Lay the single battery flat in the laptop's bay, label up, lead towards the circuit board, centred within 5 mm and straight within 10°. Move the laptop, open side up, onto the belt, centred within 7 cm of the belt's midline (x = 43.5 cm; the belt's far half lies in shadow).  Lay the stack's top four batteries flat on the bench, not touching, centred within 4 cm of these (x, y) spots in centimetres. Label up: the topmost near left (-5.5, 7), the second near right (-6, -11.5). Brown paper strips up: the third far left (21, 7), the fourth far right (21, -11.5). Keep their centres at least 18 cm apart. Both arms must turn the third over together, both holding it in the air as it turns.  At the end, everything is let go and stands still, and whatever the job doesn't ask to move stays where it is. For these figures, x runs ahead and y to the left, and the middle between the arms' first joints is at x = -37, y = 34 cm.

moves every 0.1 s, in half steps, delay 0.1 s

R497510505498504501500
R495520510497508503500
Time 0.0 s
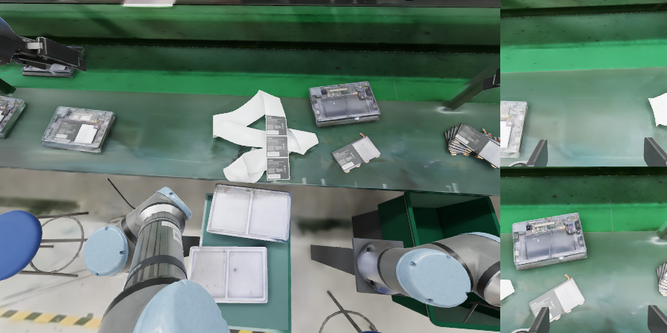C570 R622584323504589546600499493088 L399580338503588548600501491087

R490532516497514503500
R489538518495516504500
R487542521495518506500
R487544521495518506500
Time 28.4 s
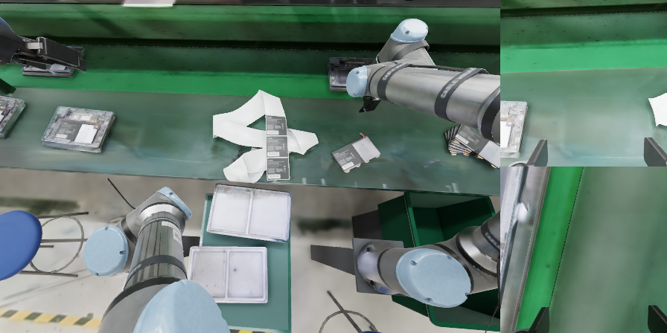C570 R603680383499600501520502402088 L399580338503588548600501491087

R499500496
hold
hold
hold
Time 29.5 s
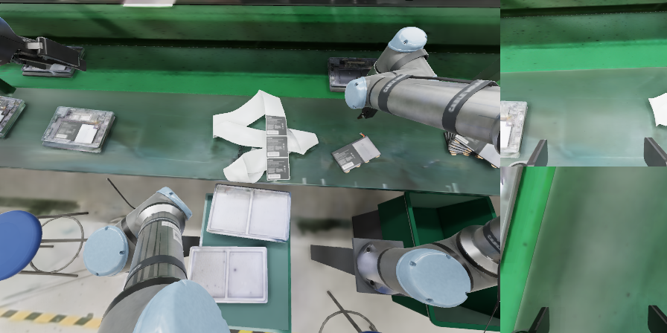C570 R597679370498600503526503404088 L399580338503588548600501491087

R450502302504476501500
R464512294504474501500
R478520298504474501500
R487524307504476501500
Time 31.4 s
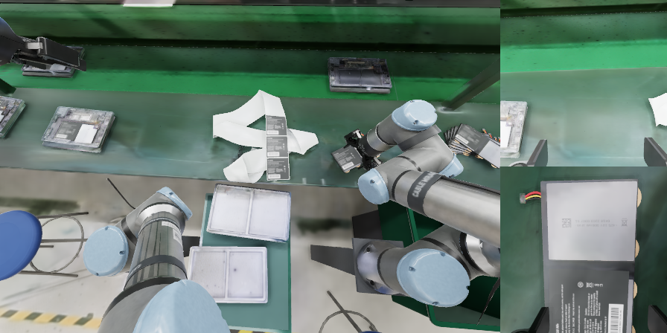C570 R590682324496600507545507411088 L399580338503588548600501491087

R497512497
R497510497
R499510498
R499508498
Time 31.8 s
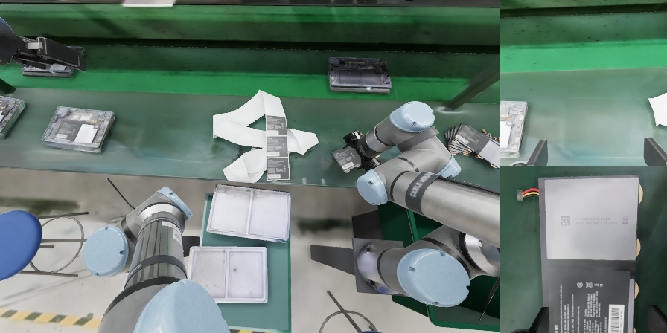C570 R589683324496600507545507411088 L399580338503588548600501491087

R499508498
R499508498
R499510498500502500500
R499510498
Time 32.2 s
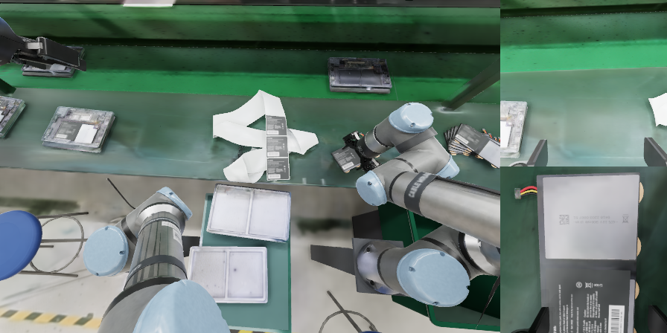C570 R589684324496600507545507411088 L399580338503588548600501491087

R499510498
R498510499
R498508499
R498508499
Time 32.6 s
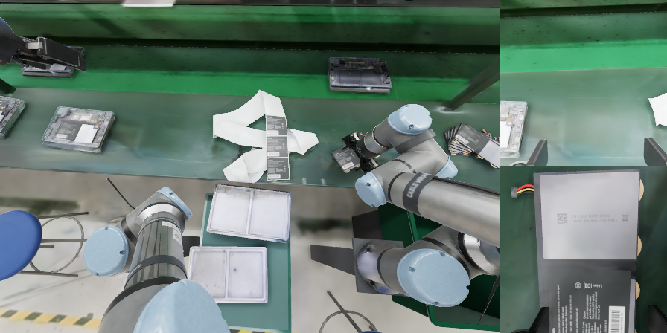C570 R589685324496600507544508411088 L399580338503588548600501491087

R499506498
R499504498
hold
hold
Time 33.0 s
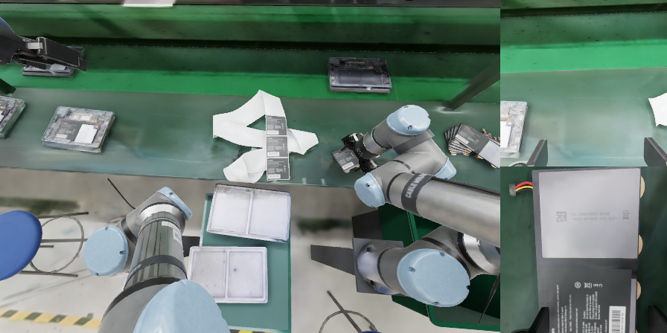C570 R589686323496600507544507411088 L399580338503588548600501491087

hold
R502504499
R502504499
R500506500
R500506500
R500506500
R500506500
R500506500
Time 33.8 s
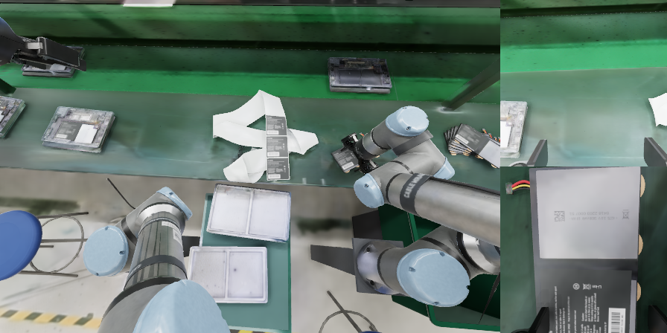C570 R589687323496600507544507411088 L399580338503588548600501491087

R500506500
R500506500
R500506500
R501506502
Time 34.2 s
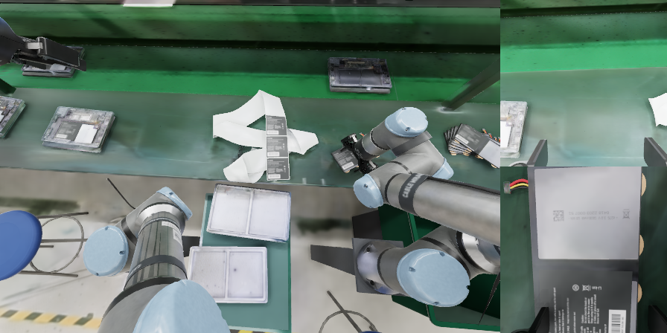C570 R589688323496600507544507411088 L399580338503588548600501491087

R501506502
R501506502
R500500500
hold
R500498500
R499496498
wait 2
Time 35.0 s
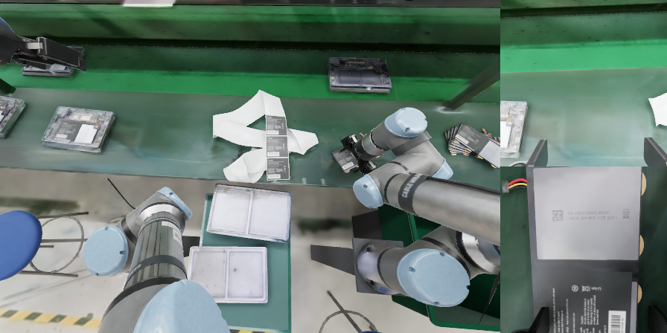C570 R589688323496600506544507411088 L399580338503588548600501491087

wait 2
R501500502
R499500504
R500500506
R500500506
R499500504
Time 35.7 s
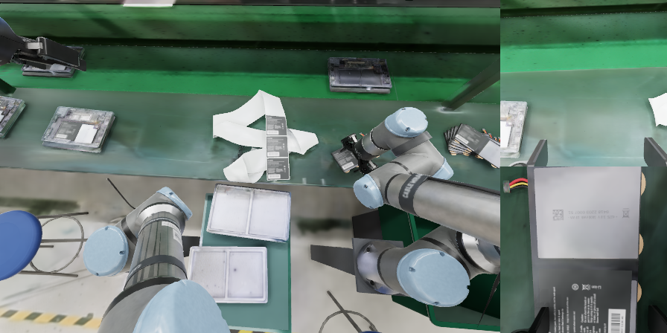C570 R588687323496600507544507411088 L399580338503588548600501491087

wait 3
R498500507
R497500509
R494500514
R492500515
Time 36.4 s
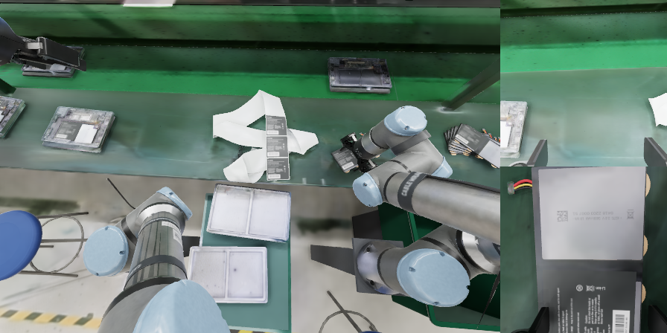C570 R588687324496600507544507411088 L399580338503588548600501491087

R489500520500506500500
R489500524500514500500
R487500527500522500500
R487500531500528500500
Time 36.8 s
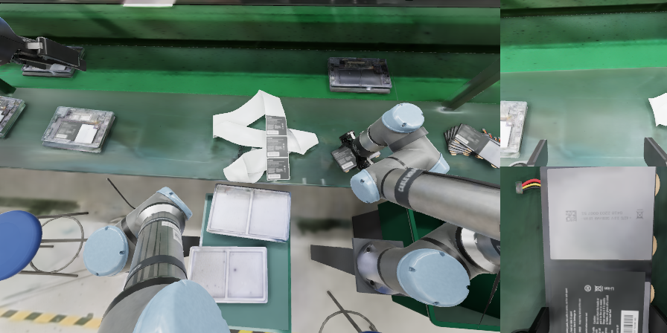C570 R587687327497600507541507409088 L399580338503588548600501491087

R487500533500530500500
R488500535500530500500
R488500535500530500500
R488500537500530500500
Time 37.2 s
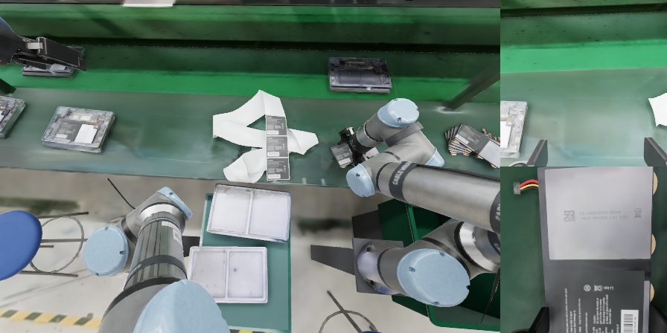C570 R586687331497600507530507405088 L399580338503588548600501491087

R490500536500530500500
R492500536500530500500
R494500527500522500500
R496500526500522500500
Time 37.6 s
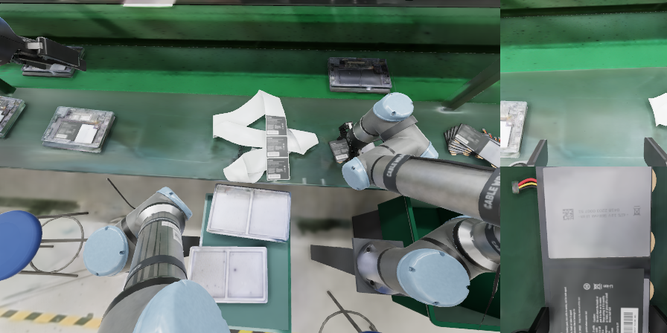C570 R584687335498600507518507402088 L399580338503588548600501491087

R497500524500520500500
R497500524500518500500
R499500523500518500500
R498500521499518498500
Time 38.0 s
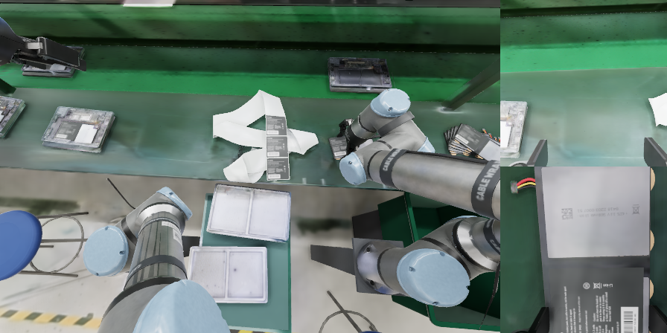C570 R584688338499600507510507401088 L399580338503588548600501491087

R498500521499518498500
R500500519500516500500
R499500517500514500500
R501500516500512500500
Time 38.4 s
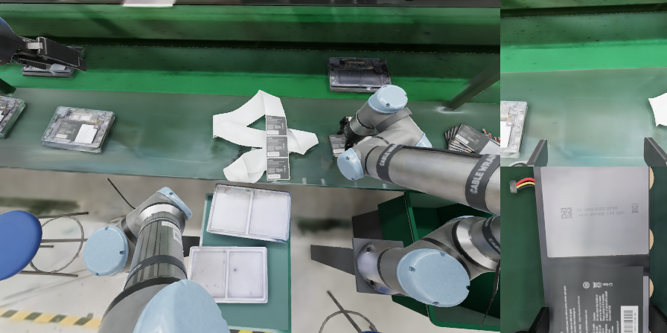C570 R584688341499600507503507400088 L399580338503588548600501491087

R500500515500512500500
R500500513500510500500
R500500513500510500500
R501500510500510500500
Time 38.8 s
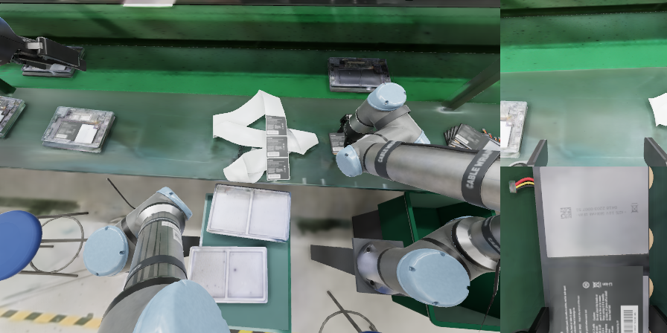C570 R584688343500600507499507400088 L399580338503588548600501491087

R500500508500508500500
R500498508500508500500
R500498508500506500500
R500500508500506500500
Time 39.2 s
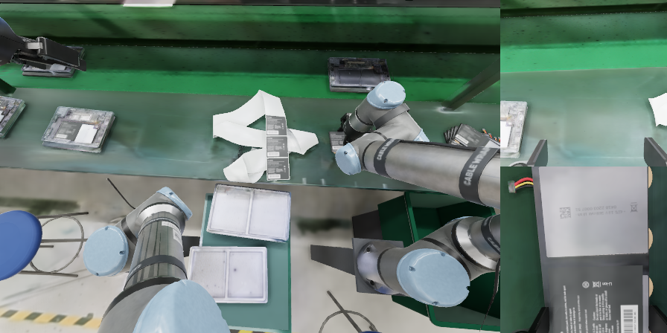C570 R584687344500600507495507400088 L399580338503588548600501491087

R500500508500506500500
R500500508500506500500
R500500508500506500500
R500500508500506500500
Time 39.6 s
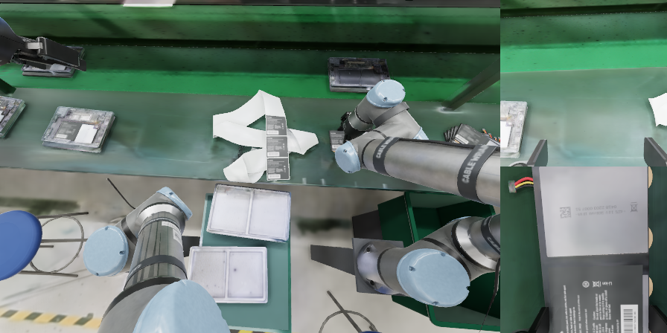C570 R584687345500600507493507400088 L399580338503588548600501491087

R500500508500508500500
R500500508500508500500
R502500506500506500500
R501500504
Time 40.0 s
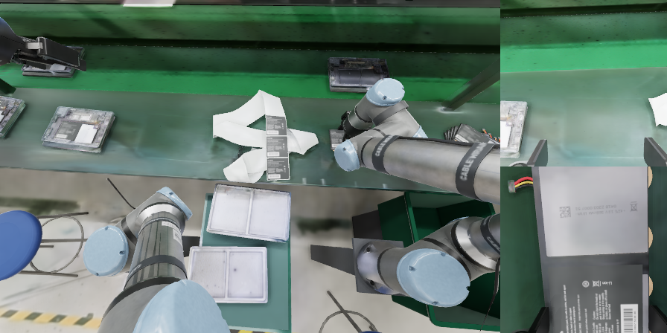C570 R584687346500600507490507401088 L399580338503588548600501491087

hold
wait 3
R501474496
R500448492
R500448492
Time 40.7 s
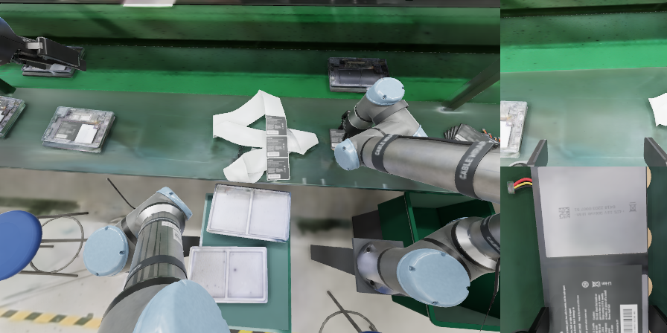C570 R584686346500600507489507401088 L399580338503588548600501491087

R498458494
R497474497
R498486499
R498492499
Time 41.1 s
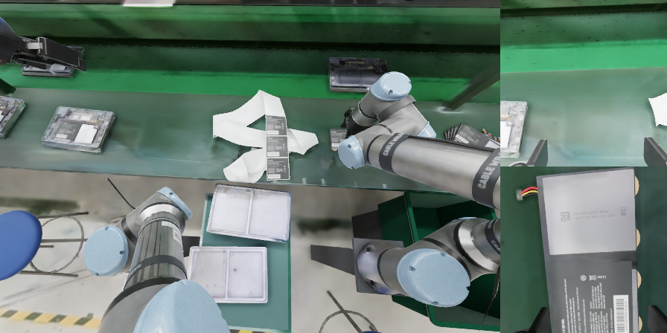C570 R584682345500600507489507401088 L399580338503588548600501491087

R498496501
hold
hold
hold
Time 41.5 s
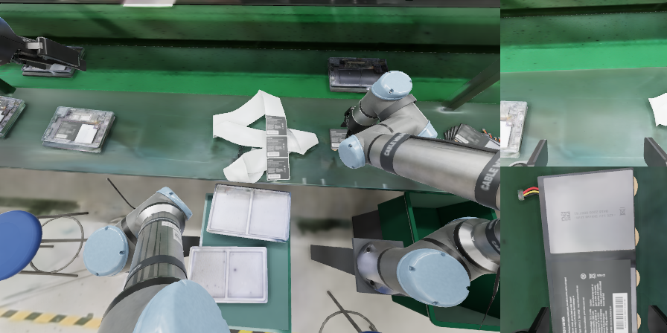C570 R584681345500600507489507401088 L399580338503588548600501491087

hold
R520502504496498499500
R565506515485494498500
R611508520473490500500
R624510521471490502500
R601508515476492503500
